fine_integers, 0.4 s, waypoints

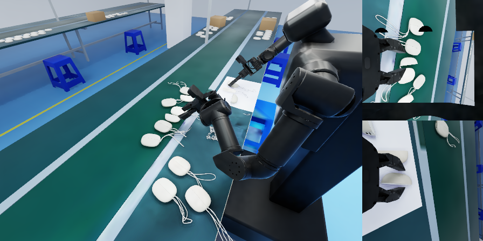R 336 -533 19, 53 -11 -84, -20 -98 0, 63. L 488 70 89, 72 1 -69, 13 -99 11, 60. Camera 154 727 696, 34 -66 -67, -89 -46 0
33594,-53251,1932,29413,-2922,8720,6338,48771,6996,8864,28288,2488,12114,5985

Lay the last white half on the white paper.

33030,-53055,3878,29442,-2915,8677,6452,48698,6842,8844,28294,2495,12116,5864
